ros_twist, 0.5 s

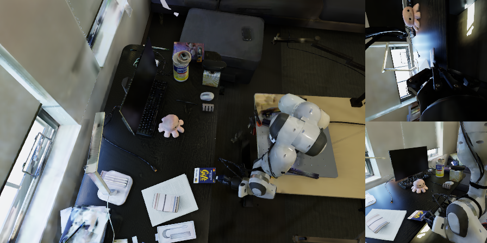R 412 278 53, 89 -26 -37, -36 11 -93, 2. Camera 558 627 1514, 4 -44 -90, -100 -6 -1

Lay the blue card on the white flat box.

twist: {linear: {x: 0.000, y: -0.001, z: 0.001}, angular: {x: 0.00, y: 0.00, z: 0.00}}
gripper: {position: 0.000}
